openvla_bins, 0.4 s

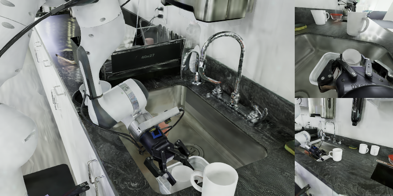R 103 228 842, 59 70 -39, -76 32 -57, 70. Camera 727, 0 -87 -50

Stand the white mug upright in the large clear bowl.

128 135 133 127 127 127 87
